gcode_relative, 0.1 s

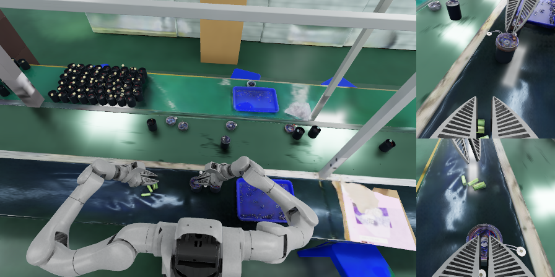R 377 36 111, 6 66 -75, 100 -8 1, 12. L 360 271 132, 25 -57 -79, -92 -40 0, 22. Camera -129 -20 1301, 55 2 -83, 6 -100 2

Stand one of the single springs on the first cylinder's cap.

T1 G91 G1 X0.2 Y1.8 Z-3.4 A0.0 B0.0 C0.0 S5.1
T2 G91 G1 X0.0 Y0.0 Z0.0 A0.0 B0.0 C0.0 S22.1
